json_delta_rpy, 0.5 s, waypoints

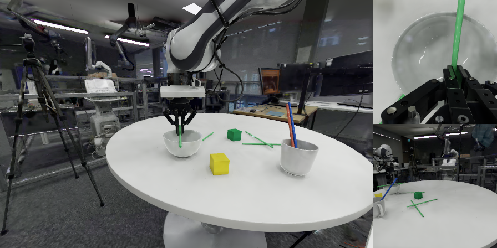R 632 294 94, 0 -2 -100, 51 86 -1, 8. Camera 169 570 271, 81 -53 -26, -55 -84 1

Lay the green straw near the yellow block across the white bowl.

{"arm": {"position": {"x": 1.2, "y": 4.2, "z": 1.0}, "rotation": {"roll": 0.8, "pitch": 0.1, "yaw": 0.0}, "grip": 0.08}}
